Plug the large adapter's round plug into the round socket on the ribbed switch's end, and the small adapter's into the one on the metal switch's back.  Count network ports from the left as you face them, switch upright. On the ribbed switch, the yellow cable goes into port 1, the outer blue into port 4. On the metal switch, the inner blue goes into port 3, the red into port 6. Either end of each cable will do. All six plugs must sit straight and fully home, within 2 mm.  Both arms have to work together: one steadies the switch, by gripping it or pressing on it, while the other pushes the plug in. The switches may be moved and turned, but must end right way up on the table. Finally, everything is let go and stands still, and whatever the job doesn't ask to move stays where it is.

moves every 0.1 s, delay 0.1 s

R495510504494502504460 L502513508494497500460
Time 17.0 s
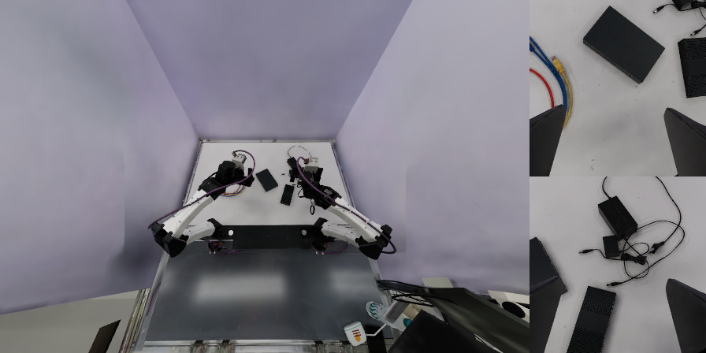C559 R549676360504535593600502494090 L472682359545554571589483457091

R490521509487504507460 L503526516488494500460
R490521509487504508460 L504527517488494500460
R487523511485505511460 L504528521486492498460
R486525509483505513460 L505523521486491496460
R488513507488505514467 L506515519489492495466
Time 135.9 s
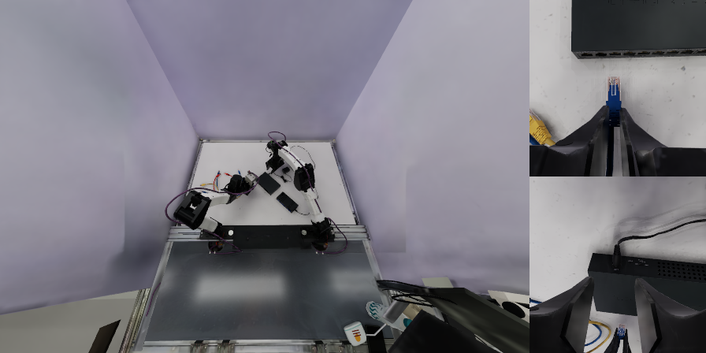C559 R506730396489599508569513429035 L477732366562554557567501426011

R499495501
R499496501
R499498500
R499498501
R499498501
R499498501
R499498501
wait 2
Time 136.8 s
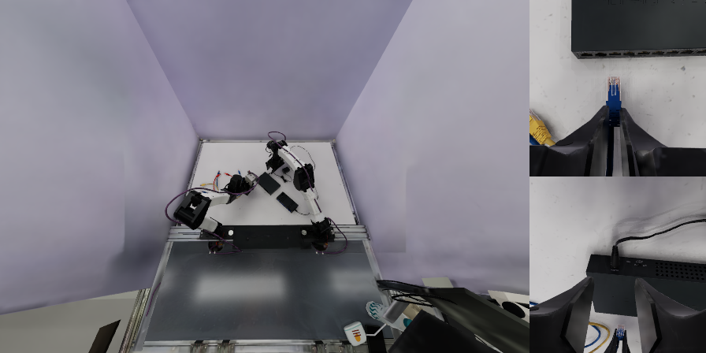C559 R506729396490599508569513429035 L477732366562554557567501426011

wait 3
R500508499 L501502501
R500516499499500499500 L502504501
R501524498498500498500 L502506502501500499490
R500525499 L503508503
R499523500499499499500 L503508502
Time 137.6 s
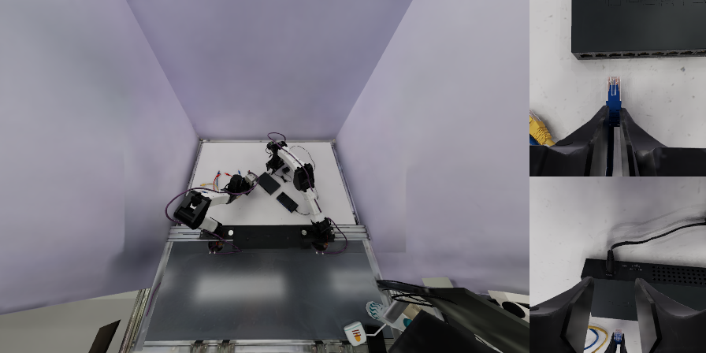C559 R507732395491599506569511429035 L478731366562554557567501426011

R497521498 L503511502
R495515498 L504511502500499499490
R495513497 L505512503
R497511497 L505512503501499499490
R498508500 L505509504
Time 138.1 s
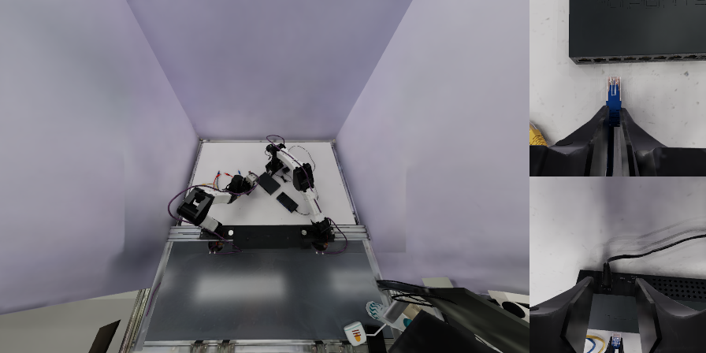C559 R506736394491600505570510429035 L479734367563553557567501426011

R500507501 L505508505
R500506500 L505507505
R501506500 L504507506501497499490
R501506499 L504505507501497499490
R501505499 L503503508501497499490
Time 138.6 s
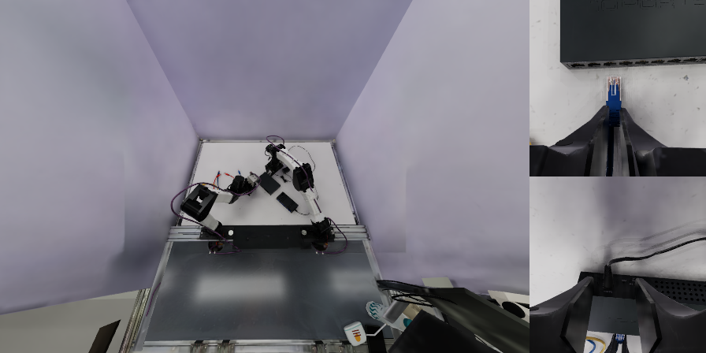C559 R505737394491599505570510429035 L481736367564553556566501425011

L502501507501497499490
L501500507501497499490
L501500507502497499490
L501500507502497499490
L501500507501497499490
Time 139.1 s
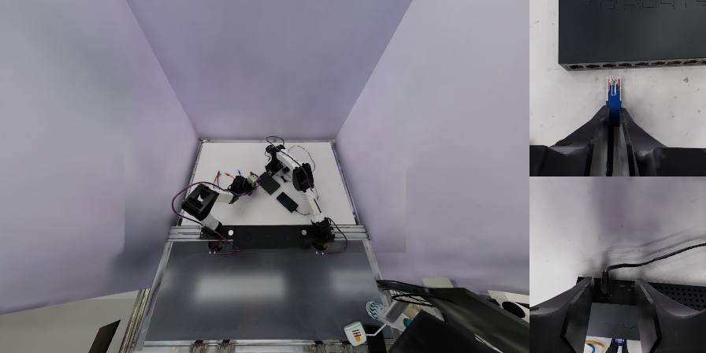C559 R505739394491600505570510429035 L481736368564552557566500425011

L500501505501497500490
L500500504
L501498504
L501498503
L501499502
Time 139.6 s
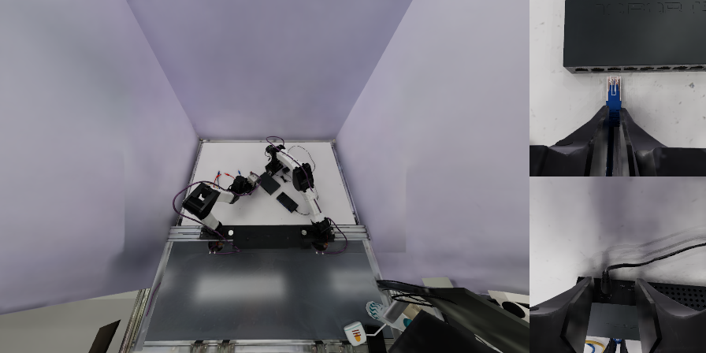C559 R505739394492600505570510429035 L481737369562551559568501427011

hold
hold
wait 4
L501500499
L502501500
L503501500
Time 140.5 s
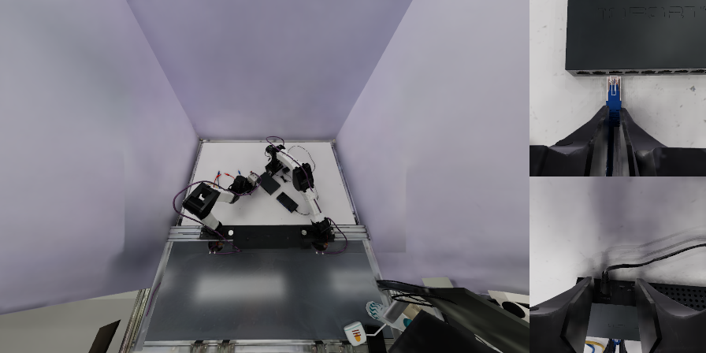C559 R506739394492600505570509429035 L481736369562551559568501427011

L502501501
L501500502
L501500502
L501500502
L501500502
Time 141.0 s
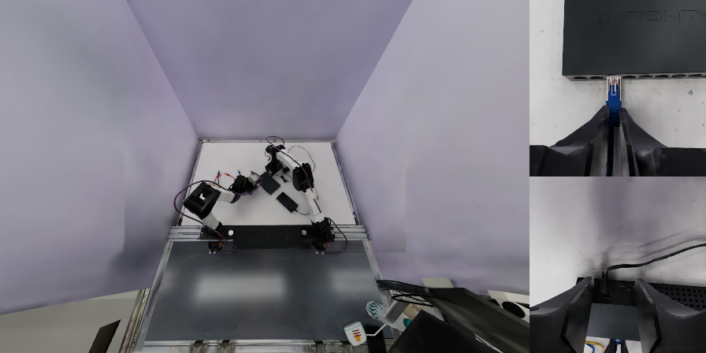C559 R506739394492600505570509429035 L483736370563551559568501427011

L501500502500500500490
hold
L501499502
L501499501
L502498502
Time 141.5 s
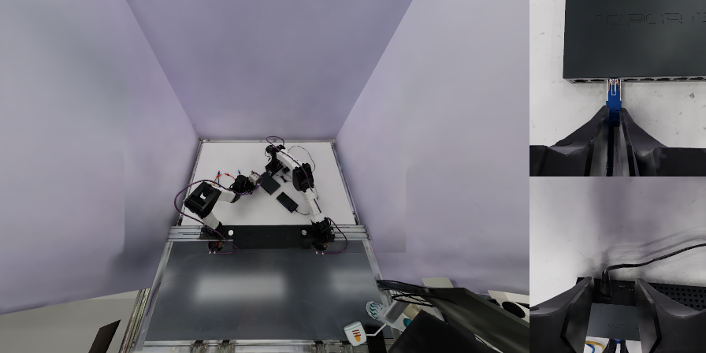C559 R506739394492600505570509429035 L483737371563551559568501427011

L502498502
L502498502
L501498501
L501498501
L501498501
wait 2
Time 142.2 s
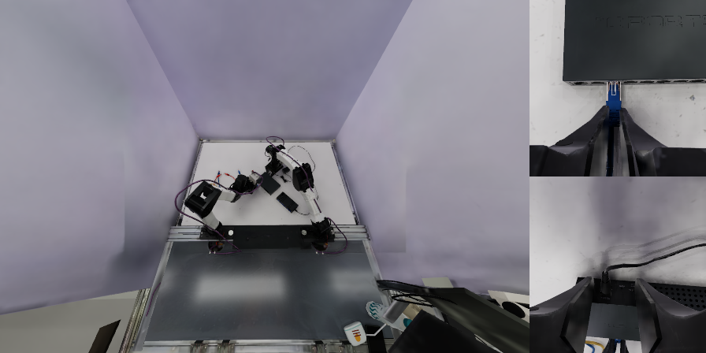C559 R506739394492600505570509429035 L483737371563551559568501427011

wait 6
L501499501
L502499502
L503499504
L505499505
L506499506
R498499500 L507499507
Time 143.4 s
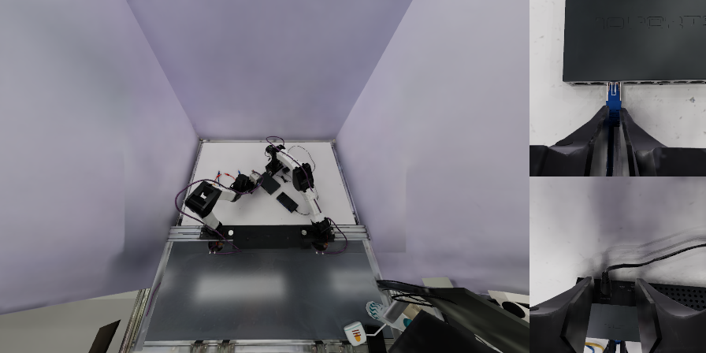C559 R506739394493600506570509429035 L484737371562552558568501427011

R497499499 L507499508
R497498499 L507499508
R496498498 L507499509
R494498497498500502500 L507499509
R493498496498499502500 L507499508
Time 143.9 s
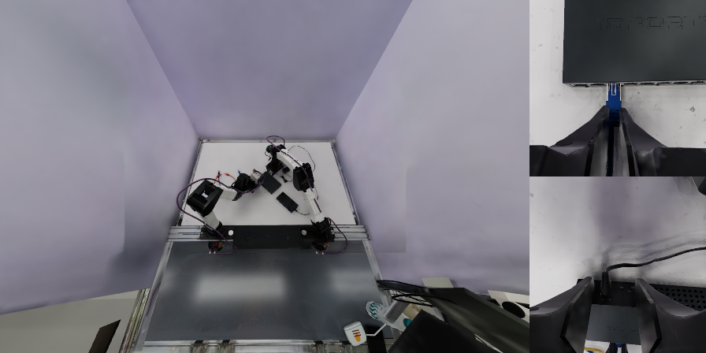C559 R507739396494600508569509428035 L485737373562552558568501427011

R493498495498499502500 L507499508
R493500494497499502500 L506499506
R493502492497499502500 L505499505
R493502492497499502500 L505499505
R494503492496499502500 L505499505
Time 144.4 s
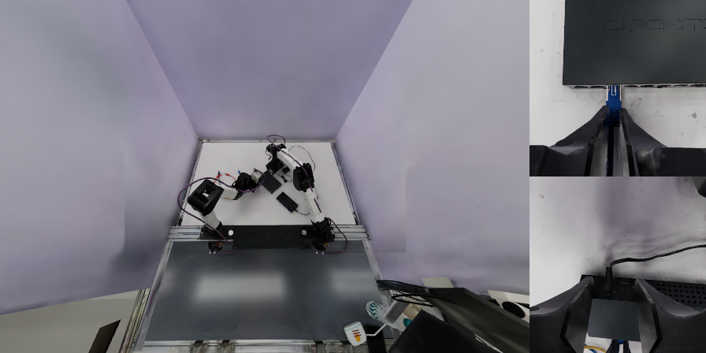C559 R507738397494599509569511428035 L486737374562552558568501427011

R494503492496499502500 L504499504
R494503492497499502500 L504498504
R494504493497499502500 L503498502
R494504493497499502500 L502498503
R494504493497499502500 L502498502
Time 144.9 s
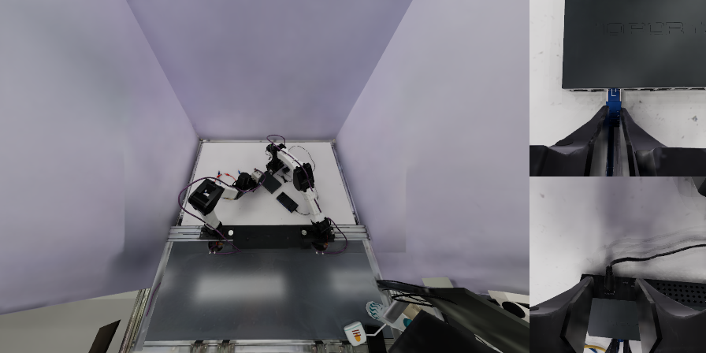C559 R507737397494599509569511428035 L487737374562552558568501427011

R494504493497499502500 L502498502
R494504493497499502500 L502498502
R494504493497499502500 L502498502
R494504493497499502500 L502498502
R494504493497499502500 L502498502
R494504493497499502500 L502498502
R494504493497499502500 L502498503
R496504494497499502500 L502498502
R498504496497499502500 L502498502
R500504498497499502500 L501498501
R502504500497499502500 L501498501
R503504501497499502500 L501498501502501499514
R504504503497499501500 L501498501502501499513
R506493504499499502500 L501498501502501499512
R513484509503500499500 L498500498
R521479503505500499500 L497493497
R527472497506501499500 L497484497
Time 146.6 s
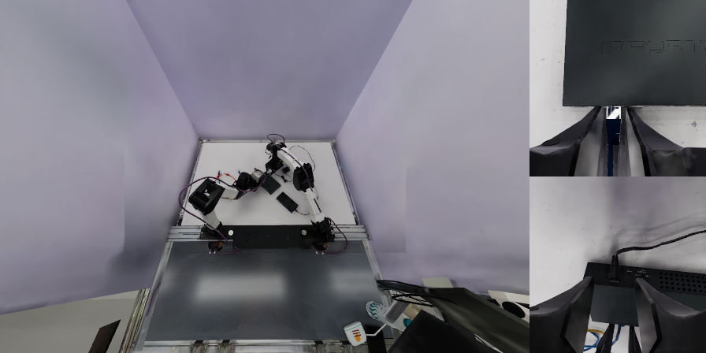C559 R505734396488599506569512429035 L488736375563551559568501427023

R533474487505501498500 L494470498
R537478486506501496500 L491456499
R536490500508502494500 L491461498
R540502500508502492500 L483476499496493502500
R543507499508502491500 L473497499492485504500
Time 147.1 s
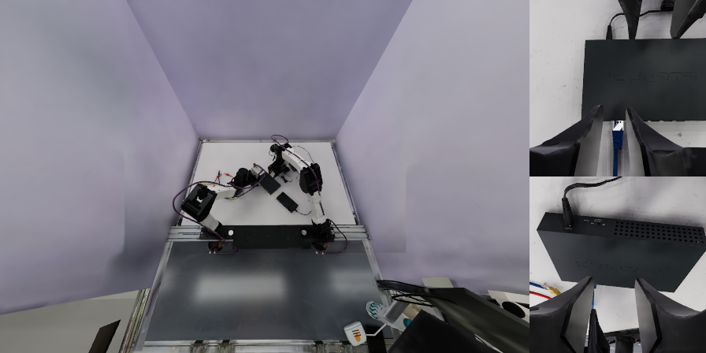C559 R509725382484599499570511429035 L489720378565543562568503426023

R543508500508502491500 L471511498490484505500
R544501500510502491500 L467508505492480504500
R544499500511502492500 L465503510494478503500
R546503498510503491500 L464502511495477503500
R549504495509503490500 L464500513495476503500
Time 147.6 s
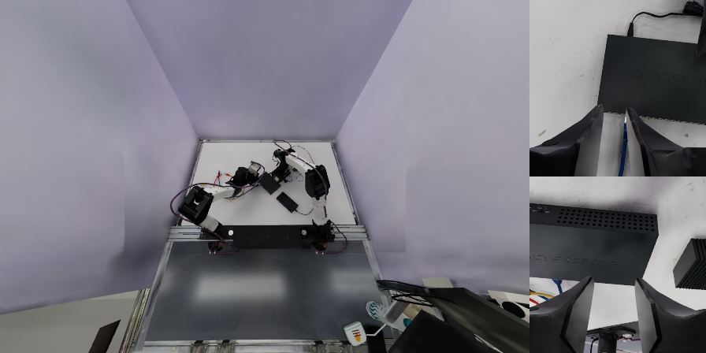C559 R516726370486599496571507430035 L484720380555546569578501437023

R550505494509503490500 L464498513496476502500
R551506492508503489500 L463497514496476502500
R552507489508502489486 L461498514496475502500
R552507489508502489486 L461500513496475502500
R552510488508502489490 L462500512496475502500
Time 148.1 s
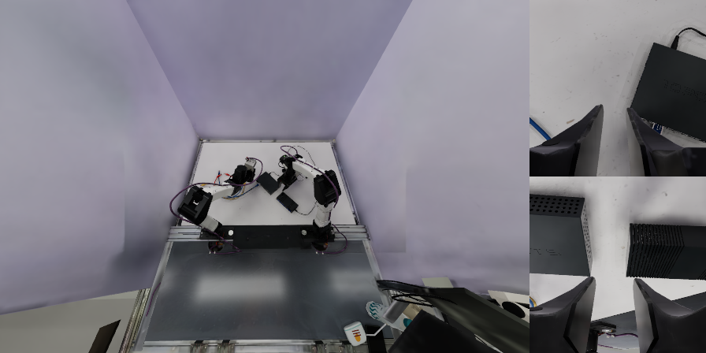C559 R525725357487599493571504430027 L476718386538546580590500456023

R552514488508502489500 L460504513496473502500
R552518488509502489500 L458508514495471503500
R546518497509502490500 L462512510494475503500
R537515508510502490500 L458522512493473504505
R529511519510502490500 L453528513493470504505
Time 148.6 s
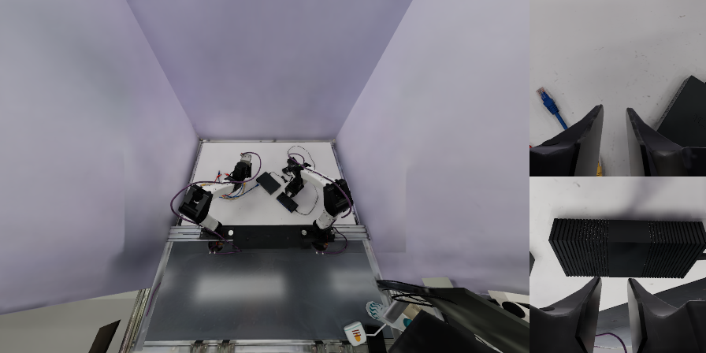C559 R535727344488599491571502430022 L469714393519544588598498480023

R526511521509502490500 L451534515493469504500
R526511520509502489500 L452534513494470503500
R527511519508502489500 L457530510496473503500
R527511519508502489500 L466519505498480502500
R526510517507502489500 L471514505499482502500
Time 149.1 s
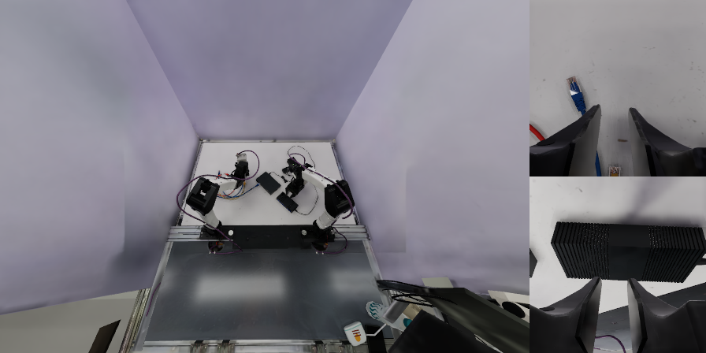C559 R536728346488599494571505430022 L458725399494549587600499508027

R521508513506501490500 L474512504499484502500
R516506509505500491500 L474513504498485502500
R512505505503500493500 L474516502497486503500
R509503504502500494500 L474515500497487503500
R506502502501500496500 L476513500497488503500
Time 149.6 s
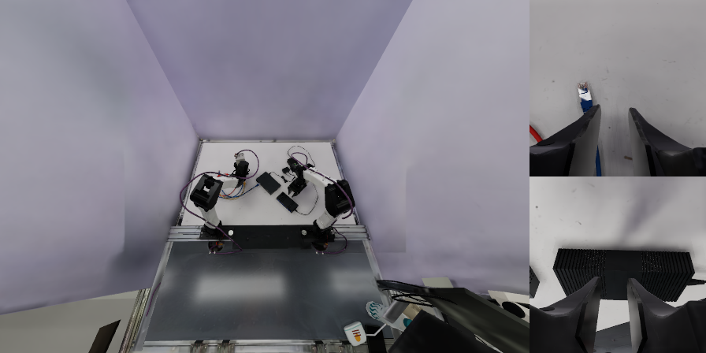C559 R541730349494600500570504429022 L455728403484548586598498519027

R503501500 L477513499497488503500
L476512499497488503500
L477511498497490504500
L479510496496491504500
L481508495496493504500
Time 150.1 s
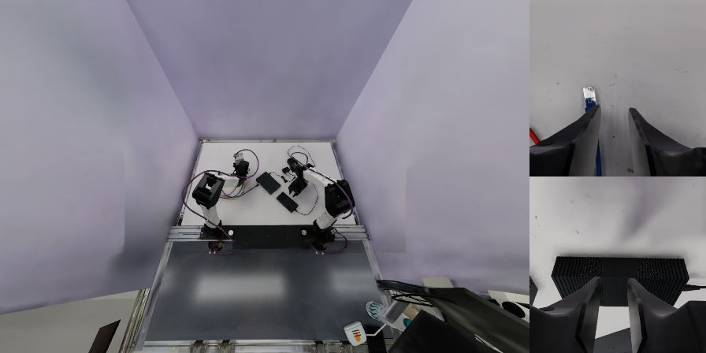C559 R542730350497600501571503429022 L452730404478547585597497526027

L482507495496493504500
L482509493496494504500
L482509493496494504500
L484510492495495504500
L488510492495497503500
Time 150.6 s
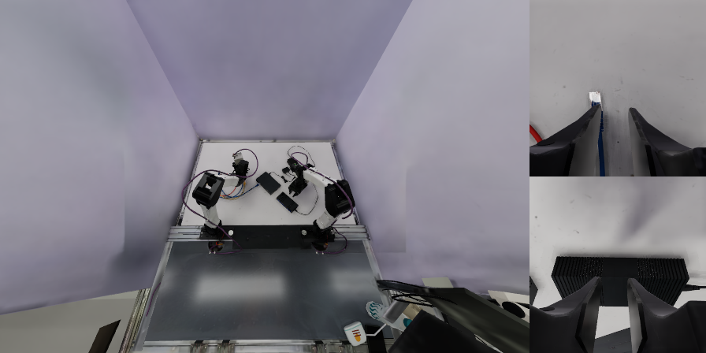C559 R542730350497600501571503429022 L450729405475547585596498529027

L493509493496498503500
L497507495497500502500
L499505496
L500503497
L501501498
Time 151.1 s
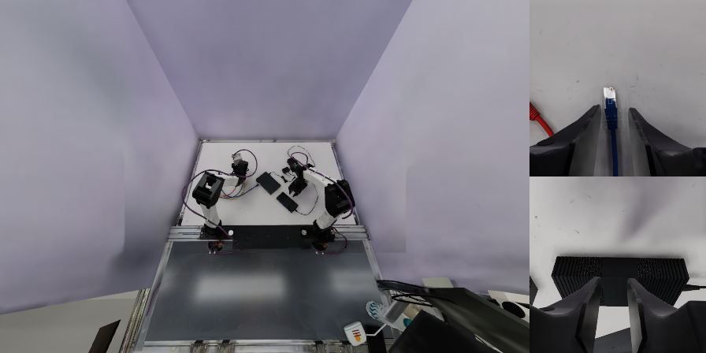C559 R542730350497600501571503429022 L448731404471549582595501532027

hold
L500501498
hold
hold
L501498501
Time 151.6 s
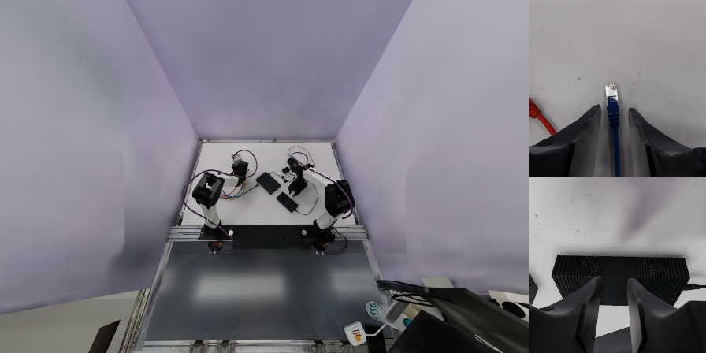C559 R542730349497600501571503429022 L447732403471549582595502532027

L502498501
L502498501
L502497502
L502497502
L502498502
L502498502
L502498501
L502498501
L502498502
L502498501
L501498501
L501498501
L501498501
L501498501
hold
L499503500502494500500
L497507499503489501500
L496512499503488501500
L496515499502489501500
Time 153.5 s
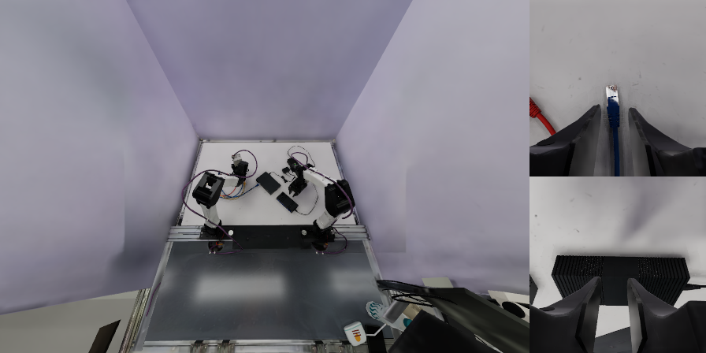C559 R542730349497600501571503429022 L447732403469549582594501534027

L496515500502492501500
L496511502503493501500
L497510502503495501500
L497512501502495501500
L497513499501496501500
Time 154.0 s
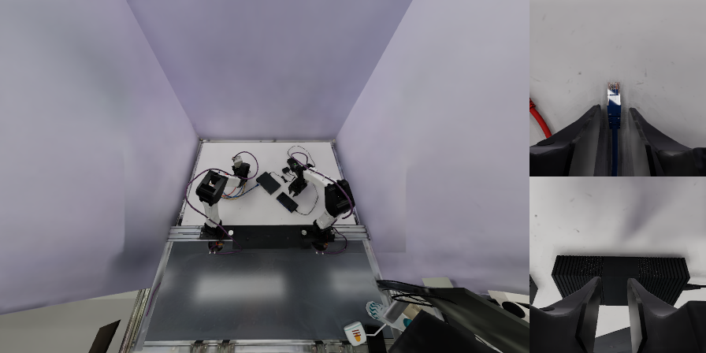C559 R542730349497600501571503429022 L447736403465547581592501539027

L497511498500496501500
L497510497500497501500
L496509497499497501500
L496509496499497502500
L496510496498497502500
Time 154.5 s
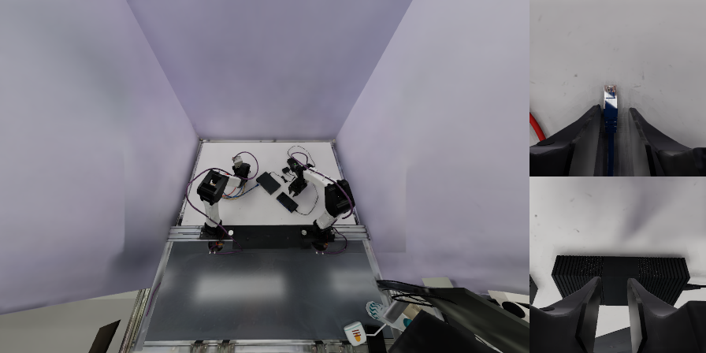C559 R542730349497600501571503429022 L447737404465546582592499540027

L496510495498497502500
L496509496498497502500
L497506496
L497506496
L498506496
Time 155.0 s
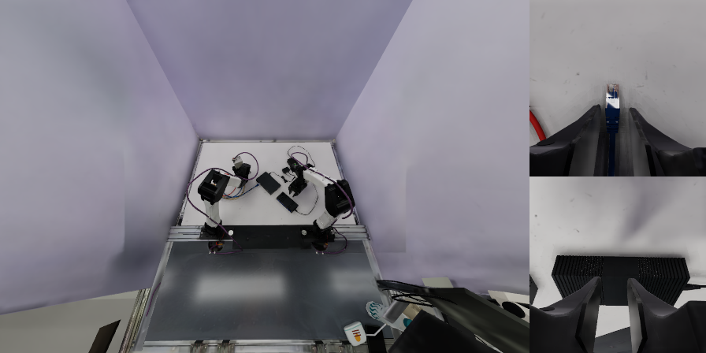C559 R542730349497600501571503429022 L447738404463545581591500542027

L498506497
L498506497
L498506497
L499506497
L500506497
L500506497
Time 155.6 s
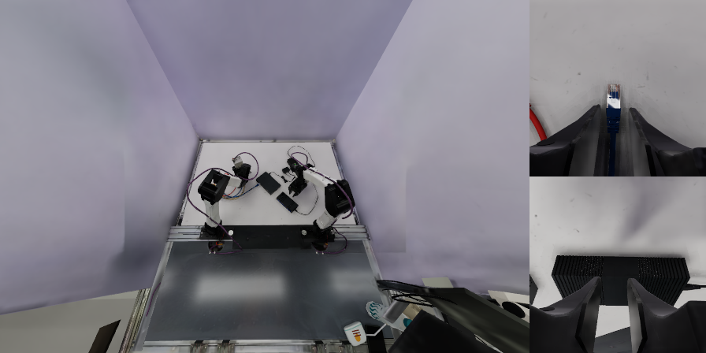C559 R542730349497600501571503429022 L446738404462545581590500543027

L500505497
L500505497
L501504497
L501504497
L501505497
L501504497
L500504497
L500504497
L500504498
L500504498
L500504498
L500504498
L500504498
L500504498
L500504498
L500504498
L500504498
L500504498
L500504498
L500504498
L500504498
L500504497
L500505496
L501505496
L500506496
L500506496
L499506496
L499506496
L499506496
L499506496
L499506496
L499506496
L499506496
L499506496
L499506496
L499506496
L499506496
L499506496
L498504497499500500472
L498503498499500500472
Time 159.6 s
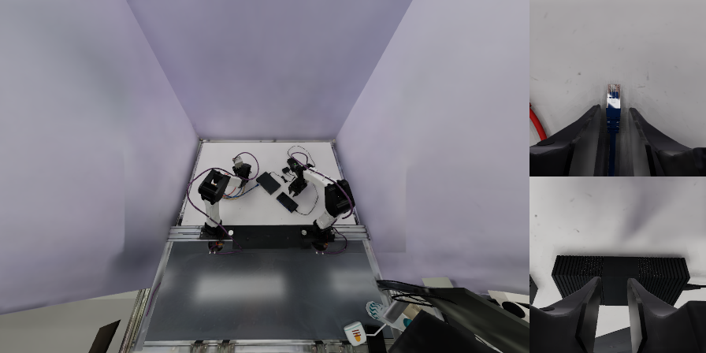C559 R542730349497600501571503429022 L446738404461545581590501543023

L499503498499501499482
L500503498499501499489
L501497498499501500489
L501491498499501499489
L505480496499503499490
L509469495499506499490
